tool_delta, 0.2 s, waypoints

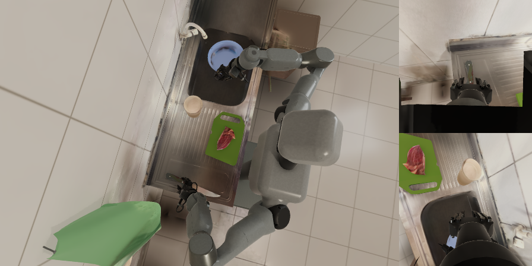R 101 1286 585, -41 91 9, -79 -40 46, 31. L -114 1414 -4, -38 86 34, 45 -15 88, 50. Camera 1578, 0 98 20, 100 0 0

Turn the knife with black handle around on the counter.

R500500500500500500501 L500499504500501500501
